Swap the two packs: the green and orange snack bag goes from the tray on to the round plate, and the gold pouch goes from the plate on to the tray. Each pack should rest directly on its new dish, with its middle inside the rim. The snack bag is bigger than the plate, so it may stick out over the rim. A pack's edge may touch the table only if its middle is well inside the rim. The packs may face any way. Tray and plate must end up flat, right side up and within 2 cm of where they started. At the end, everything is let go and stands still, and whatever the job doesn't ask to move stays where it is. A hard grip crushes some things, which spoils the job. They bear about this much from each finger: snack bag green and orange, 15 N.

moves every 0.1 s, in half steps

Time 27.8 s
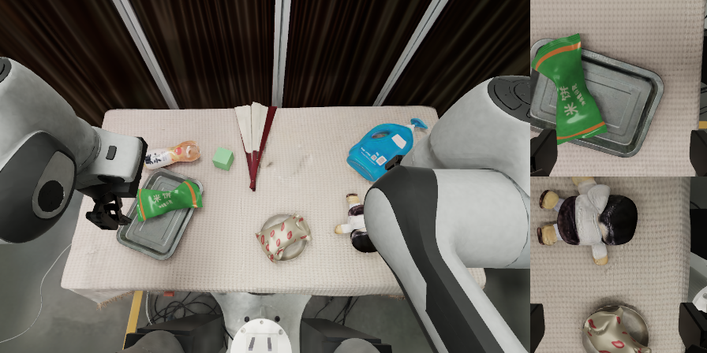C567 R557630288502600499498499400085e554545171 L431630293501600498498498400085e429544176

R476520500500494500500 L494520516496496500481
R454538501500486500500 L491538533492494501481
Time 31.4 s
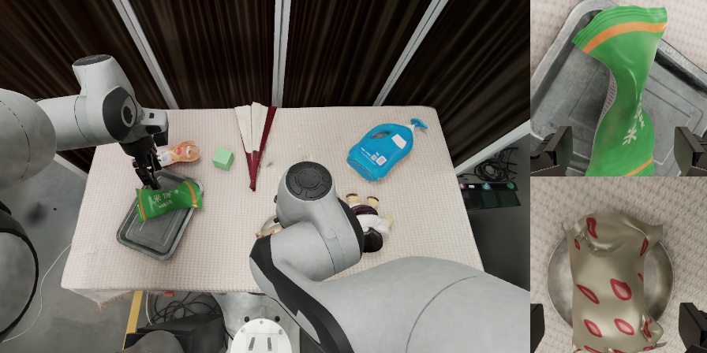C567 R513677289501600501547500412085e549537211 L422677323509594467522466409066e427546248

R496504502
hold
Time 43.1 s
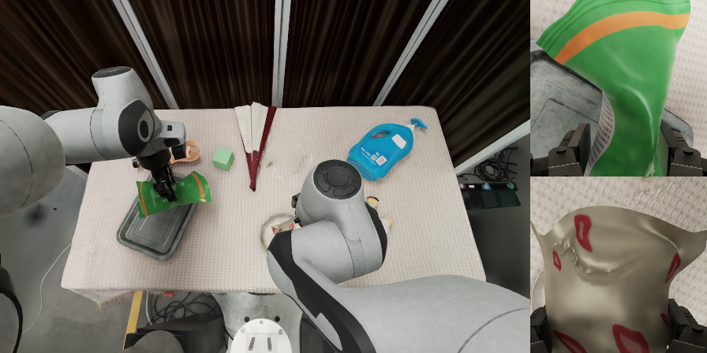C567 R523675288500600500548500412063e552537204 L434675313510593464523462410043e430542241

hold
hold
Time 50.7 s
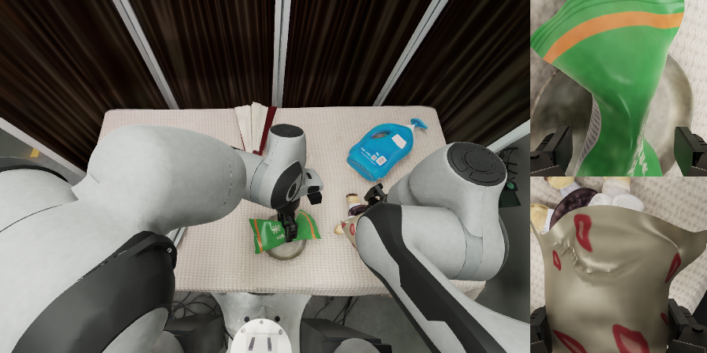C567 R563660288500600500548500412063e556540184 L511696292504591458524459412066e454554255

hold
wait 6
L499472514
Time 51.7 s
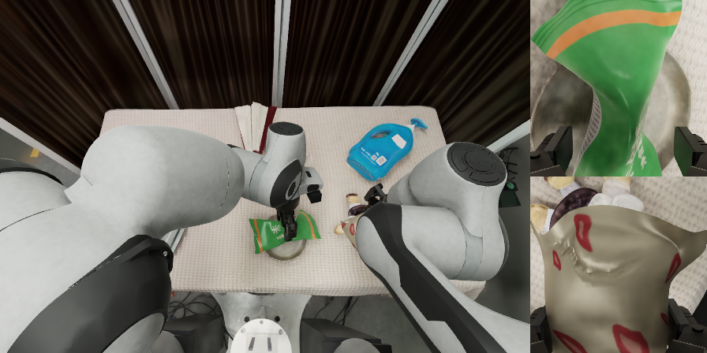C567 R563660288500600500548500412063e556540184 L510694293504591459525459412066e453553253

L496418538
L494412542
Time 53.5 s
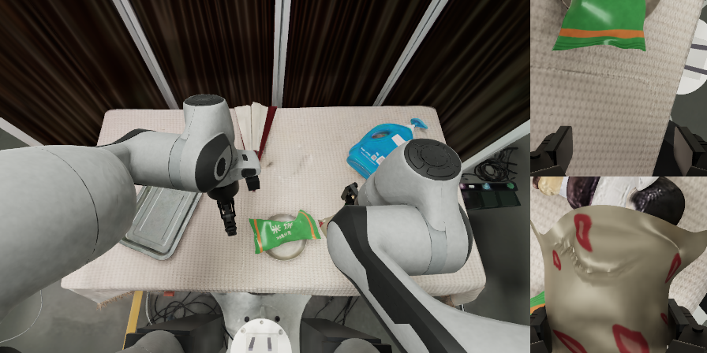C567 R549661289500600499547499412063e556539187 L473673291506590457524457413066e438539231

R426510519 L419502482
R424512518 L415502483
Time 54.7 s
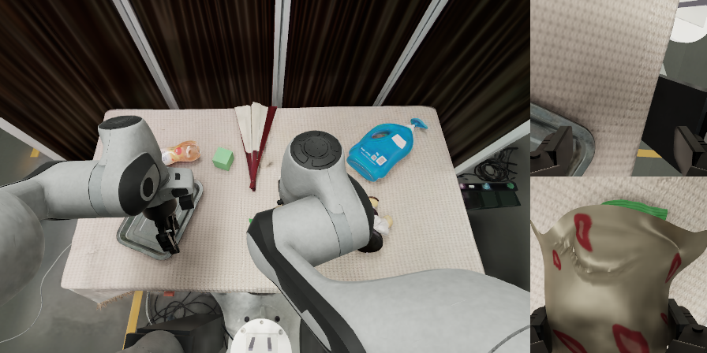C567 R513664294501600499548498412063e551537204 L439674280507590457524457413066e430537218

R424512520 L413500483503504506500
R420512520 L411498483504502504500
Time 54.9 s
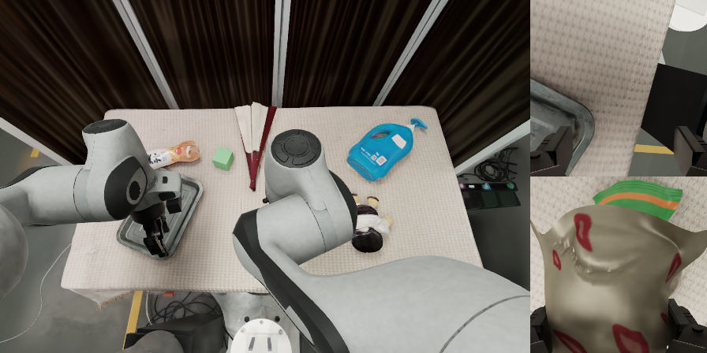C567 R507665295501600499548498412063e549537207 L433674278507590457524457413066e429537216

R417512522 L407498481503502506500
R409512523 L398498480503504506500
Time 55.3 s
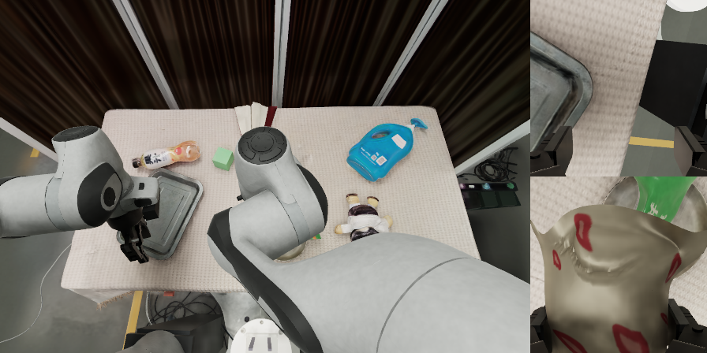C567 R496666296500600498547498412063e546537213 L423674275507590457524457413066e428536214

R423512526 L407498481503504506500
R417512530 L398498478503504506500
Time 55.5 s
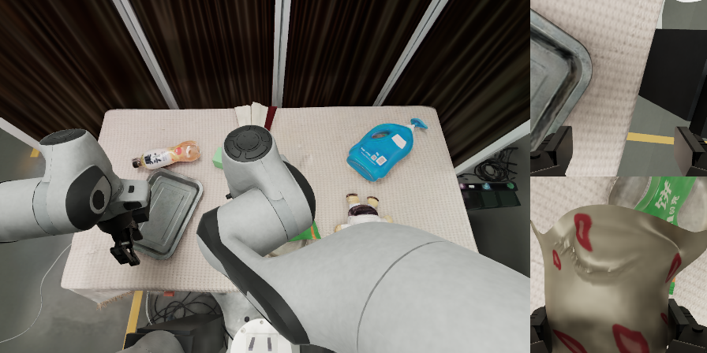C567 R489667296499600497547498412063e545538218 L417674273507590457524457413066e427536212

R431510527506498499490 L413498481503502506500
R427512527 L409498481501502506500
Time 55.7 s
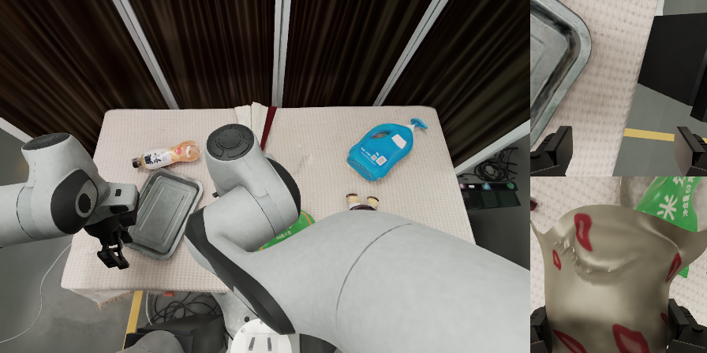C567 R482668297499600497546498411063e543539221 L411674272507590458524457413066e426536212

R425512529506498499490 L406498478501502506500
R415512530506498499490 L396498477501504506500
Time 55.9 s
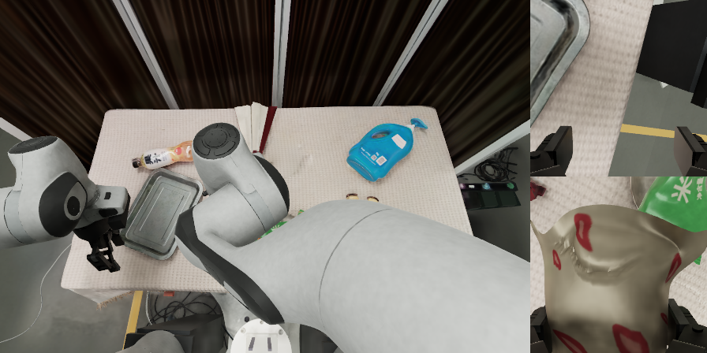C567 R477668298499600498546498411063e541540225 L405674270507590458524457413066e426537211

R429510527506498499490 L409498481501502506500
R425510527504498498490 L407498481501502506500
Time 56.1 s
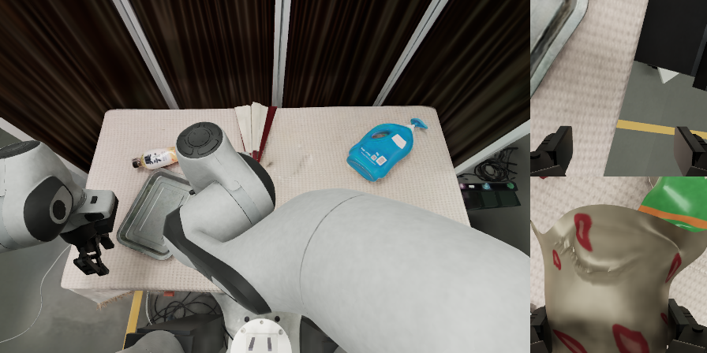C567 R470669299499600498546499411063e539541229 L400674268508591458524458413066e425537211

R425510527504498496490 L402498480501504506500
R417508528504496496490 L392498477501504508500
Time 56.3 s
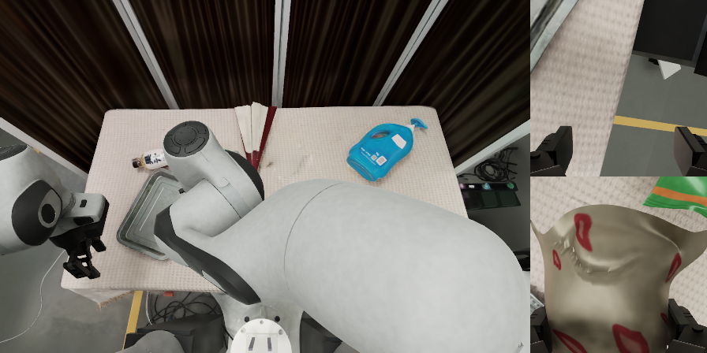C567 R465670300498600498546499411063e537543232 L394675266507591459524458412066e425537210

R431506525504496496490 L407498483499502508500
R427508525504496496490 L407498485499502508500
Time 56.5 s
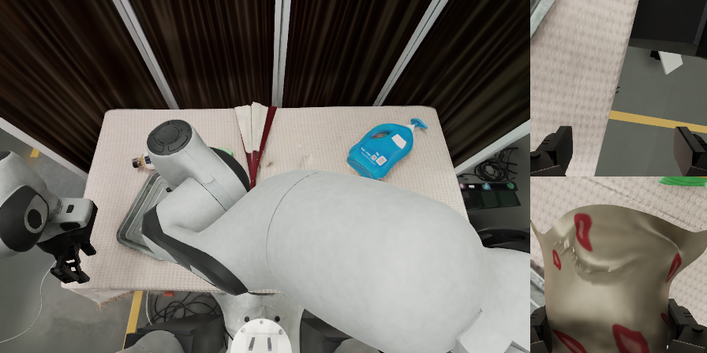C567 R459671301498600498546499411063e535545236 L389675264508591460524459412066e424537210

R425508527504498496490 L405498486497502508500
R417508528506498497490 L397498486497504508500
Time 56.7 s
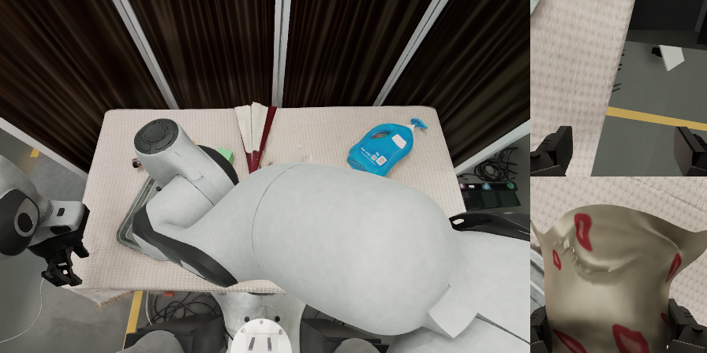C567 R453671301498600497546498411063e532547239 L385675262507592460524460412066e424537209

R431506525506498497490 L409500489495504506500
R427506527506496497490 L428502495495502506500
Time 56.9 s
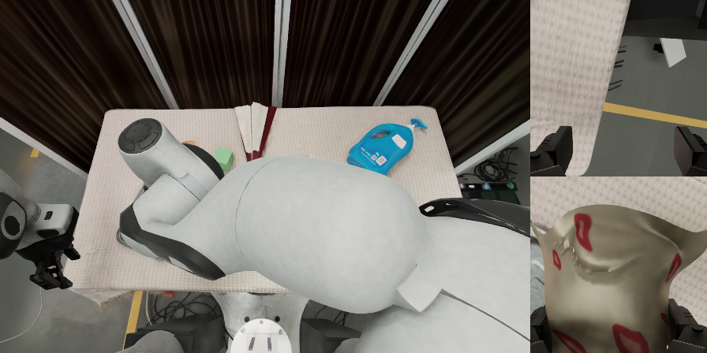C567 R447672302498600497546499411063e529549242 L381674261508592461524461411066e423537209

R425506529504496496490 L446504501493502507500
R416506532506498497490 L457506506493504509500
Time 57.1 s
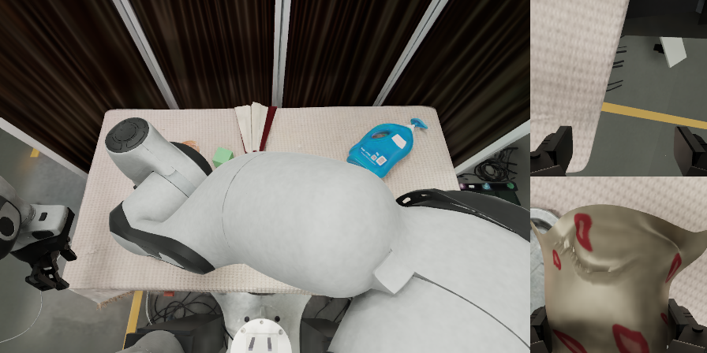C567 R441673302498600497546498411063e527551245 L379674261508592462524461411066e423537209

R431506531506498497490 L461506506493504509500
R430516533507498495490 L461504506493504507500
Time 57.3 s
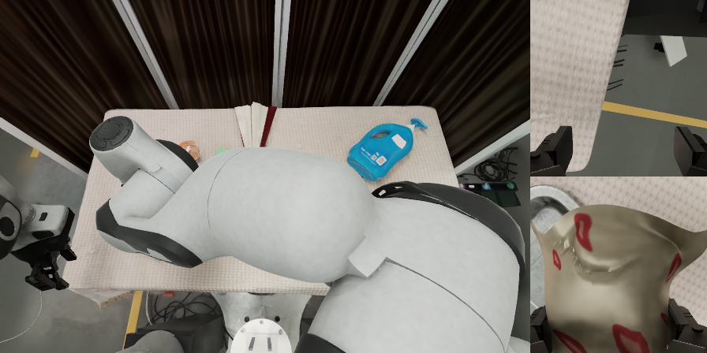C567 R436673303498600497546498411063e524554247 L379674261508592461524461411066e423537209

R428524533507498495490 L463504504493504507500
R422530536509498495490 L467504505493502507500
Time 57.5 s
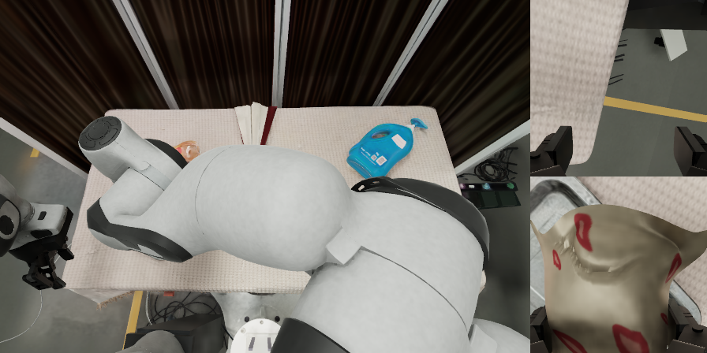C567 R430675304499600497546498411063e520558250 L377674261506592460524460411066e422537211

R436526534508498497490 L478504502493500505500
R449544531508498497490 L488504501
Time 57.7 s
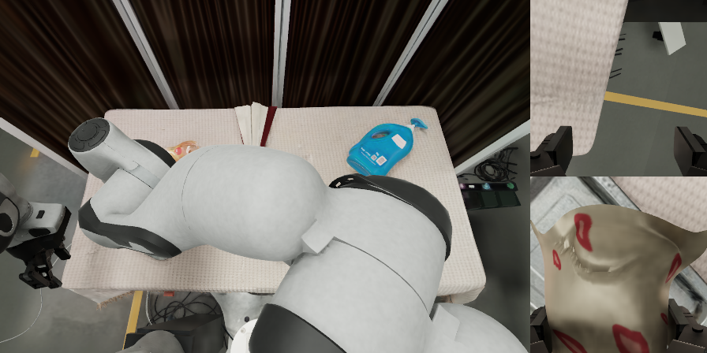C567 R424678304498600496546498411063e517562252 L375675261505591459524459412066e421537213

R461560530508498497490
R469570531508496497490
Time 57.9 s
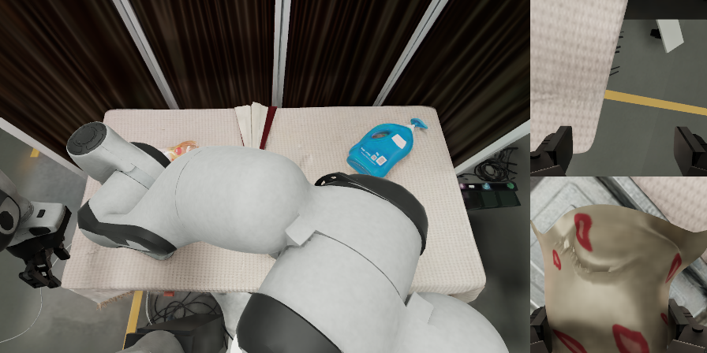C567 R422683305499600496546497411063e514566254 L374675261504591458524458412066e421537215

R475556528508496497490 L504496500
R481552528510496499490 L504496498
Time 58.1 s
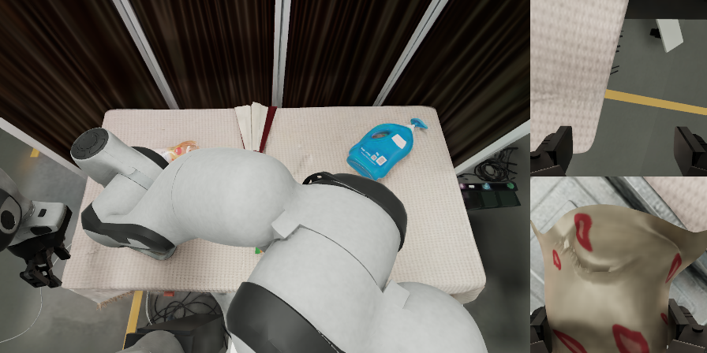C567 R420688305500600495546495411063e512569256 L374675262504590458524458413066e421537215

R487542527510498501490 L504496498
R491536527512498501490 L504496498
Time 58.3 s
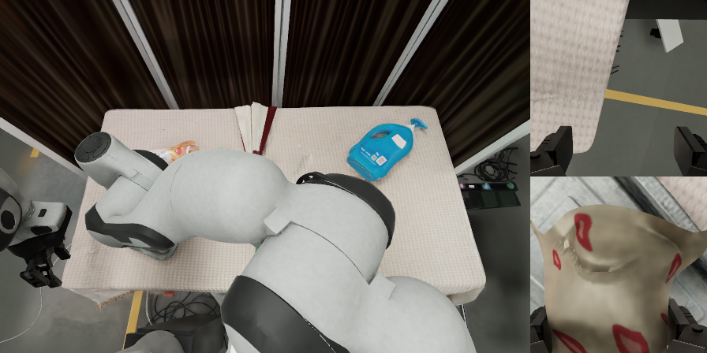C567 R420692305500600495546495411063e510572257 L374675262504590458524458413066e421537215

R493528525512498501490 L504496498
R494522523512496501490 L504496498
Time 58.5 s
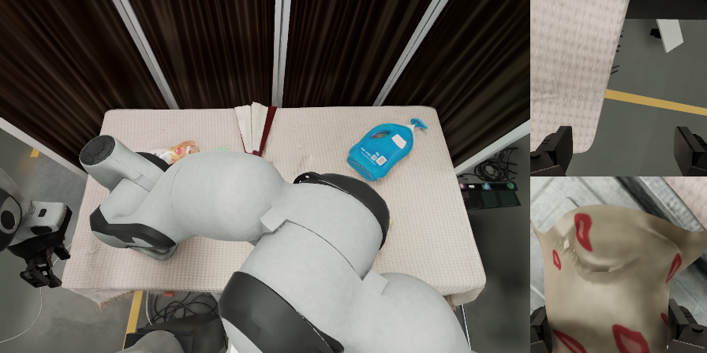C567 R420695305500600495546495411063e509574258 L374675262504590458525458413066e421537215

R494510521512496501490 L504496498
R494508521512496501490 L504496498
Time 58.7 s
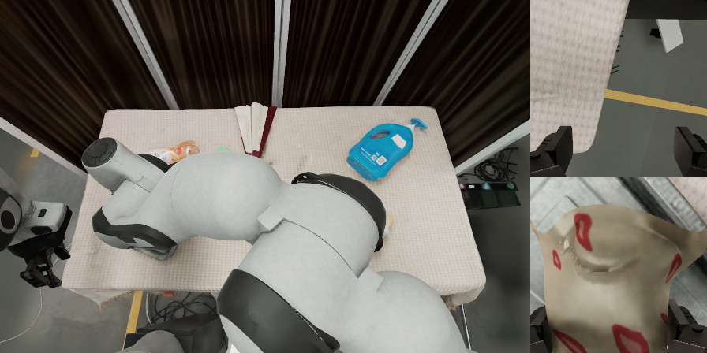C567 R420697305500600495546495411063e509574258 L374675262504590458525458413066e421537215

R496506524512496501490 L504496498
R496508524512496501490 L504496498
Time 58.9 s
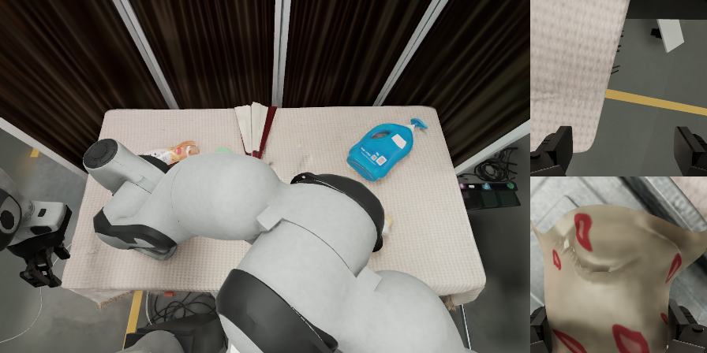C567 R420698305500600495546496411063e509575258 L374675262504591458525458412066e421537215

R496512524512496501490 L504496496
R494514521510496501490 L504498496
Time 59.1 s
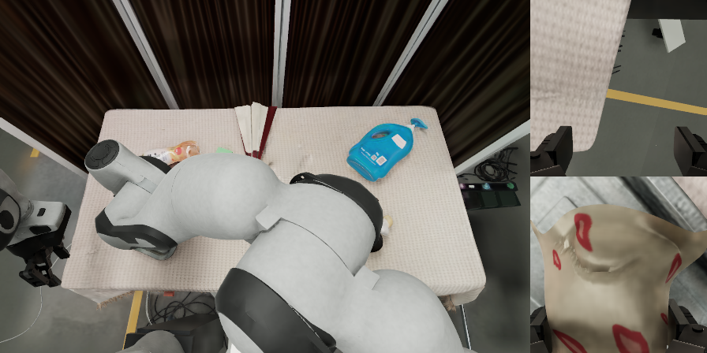C567 R420699305500600495546496411063e508575258 L374675262504591458525459412066e421537214

R494508521510496501490 L505500494
R494502521510496501490 L505502494
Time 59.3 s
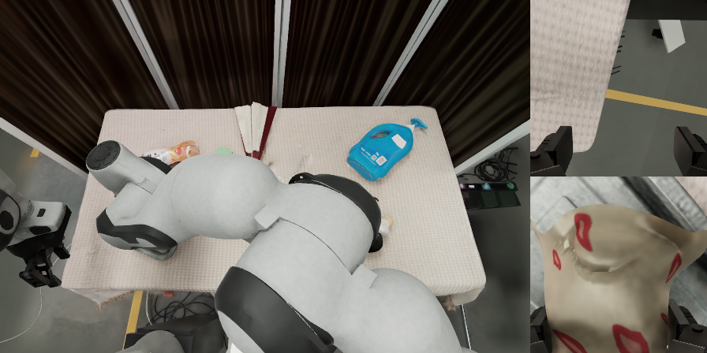C567 R420700305500600495546495411063e508576259 L374674262504591458525459412066e421537214

R494500521512496501490 L502502496
R496500520512496501490
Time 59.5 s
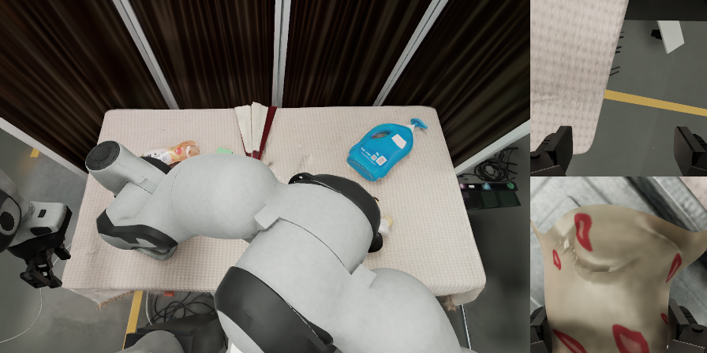C567 R419700306500600497546497411063e508576259 L375675261504591458525459412066e422537214

R496500518510498501490
R499500512
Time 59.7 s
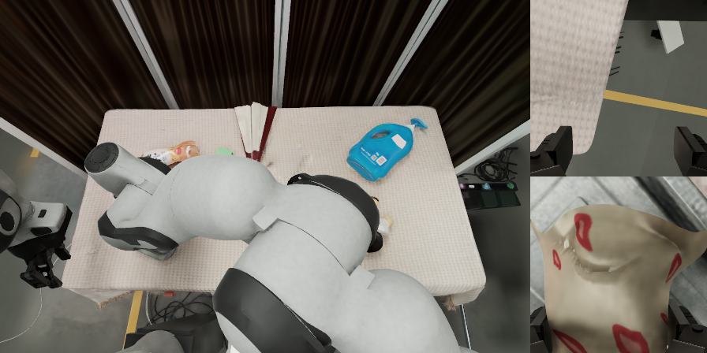C567 R419700307500600499547499412063e508576258 L375675261504591458525459412066e422537214

R501500506
R502500504
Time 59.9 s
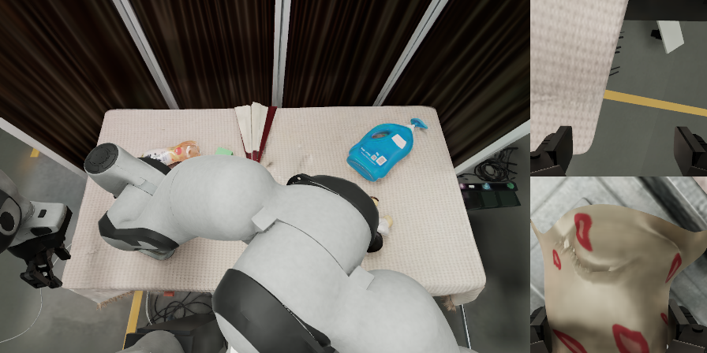C567 R419700308500600500547500412063e508576258 L375675261504591458525459412066e422537214

hold
hold
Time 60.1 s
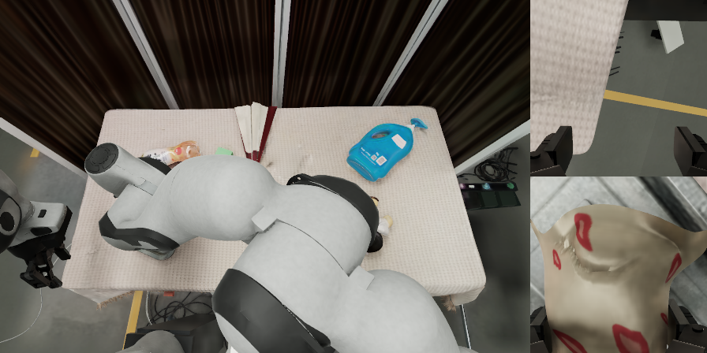C567 R419700308500600500547501412063e508576258 L375675261504591458525459412066e422537214

hold
hold
R502500498498500500522
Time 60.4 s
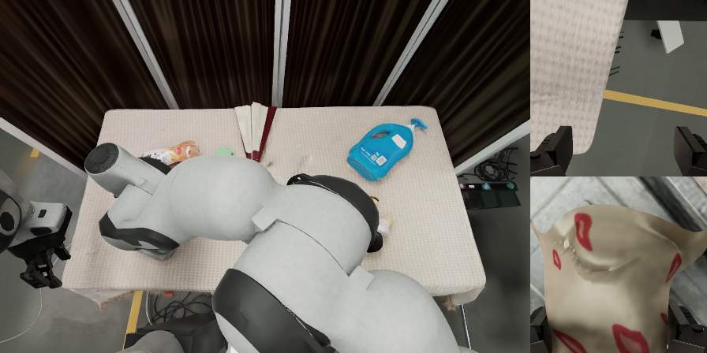C567 R419700308500600500547501412063e508576258 L375675261504591458525459412066e422537214

R502500498498500500522
R502500498498500500522
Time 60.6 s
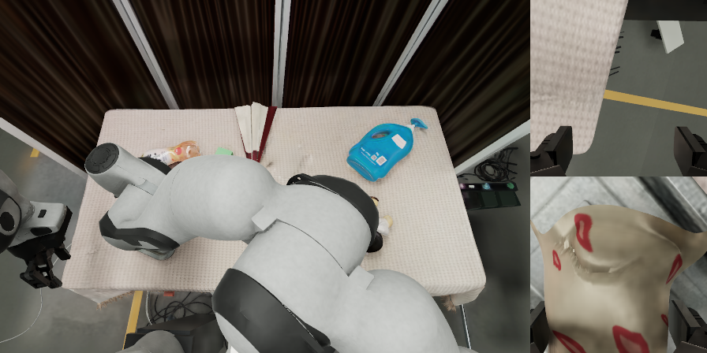C567 R419700308500600500547500412079e507576258 L375675261504591458525459412066e422537214

R500498498498500500512
R500496498
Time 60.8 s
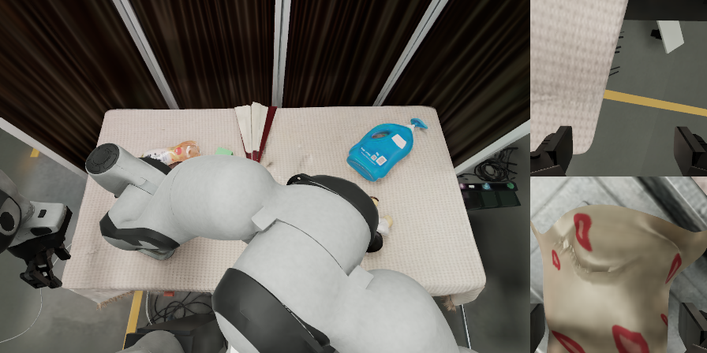C567 R419701308500600500547500412085e507576258 L375675261504591458525459412066e422537214

R500496498
R500496498
R500496498
R500496498
R500496498
R500496498
R500470498
R500442496
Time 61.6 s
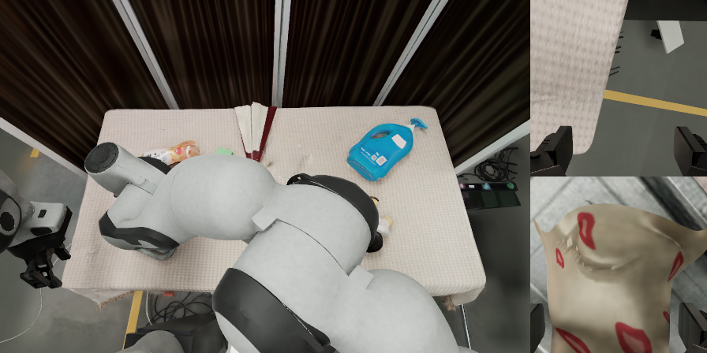C567 R419699309500600500547500412085e508576258 L375675261504591458525459412066e422537214

R502404496
R505376494
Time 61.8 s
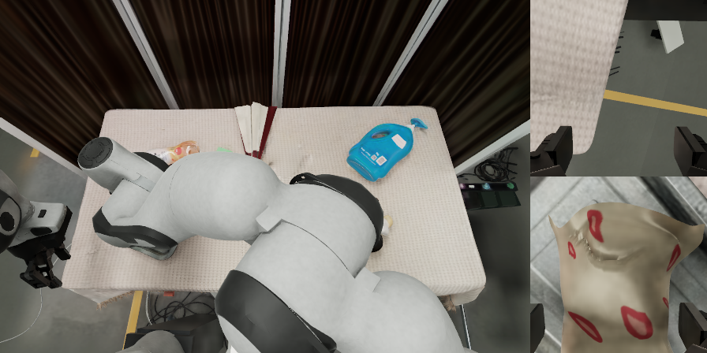C567 R418694309500600501547501412085e509574257 L375675261504591458525459412066e422537214

R507366493
R507368489
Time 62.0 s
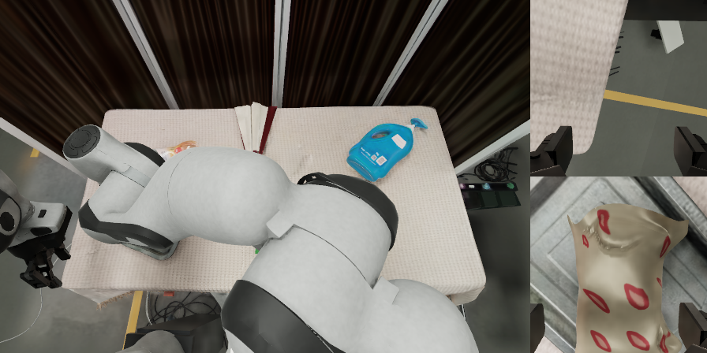C567 R418683310500600501546501411085e511569255 L375675261504591458525459412066e422537214

R509412487
R509454487
